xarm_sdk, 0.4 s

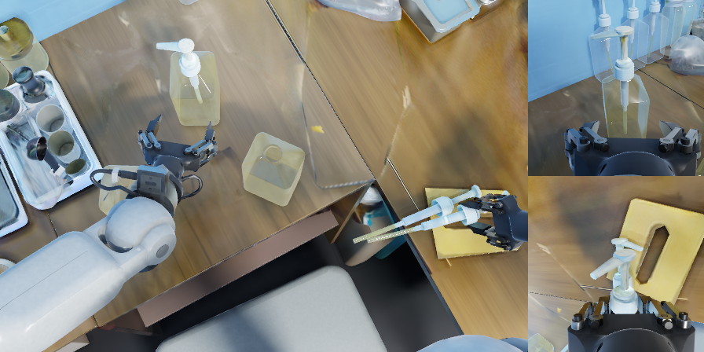R 218 -428 89, 49 25 -83, -87 11 -48, 39. L 567 -30 165, 71 -45 -54, -55 -84 -2, 88. Camera 149 9 1216, 25 -11 -96, -42 -91 0
right.set_servo_cartesian([217.6, -427.6, 89.2, -150.0, 15.9, -88.3])
right.set_gripper_position(368)
left.set_servo_cartesian([566.6, -30.0, 164.6, -178.4, -57.1, -34.7])
left.set_gripper_position(840)

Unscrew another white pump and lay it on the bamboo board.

right.set_servo_cartesian([200.4, -430.7, 60.8, -152.6, 18.1, -92.2])
right.set_gripper_position(211)
left.set_servo_cartesian([573.6, -35.0, 161.9, -178.7, -57.6, -28.7])
left.set_gripper_position(850)
